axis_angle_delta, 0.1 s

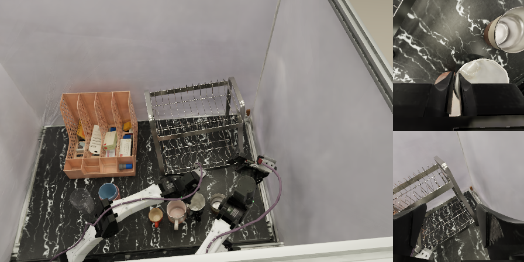R 253 -425 434, 93 -34 9, -29 -88 -37, 89. L 242 -203 118, 39 -38 -84, -68 -74 2, 6. Camera -320 -183 1419, 57 -5 -82, -8 -100 0

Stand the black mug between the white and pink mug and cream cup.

right position: -0.3 -1.2 -1.2; rotation: -0.04 0.84 -0.55 5.4
left position: 0.4 -1.1 -0.3; rotation: -0.59 -0.68 -0.44 3.5; gripper: 0.0
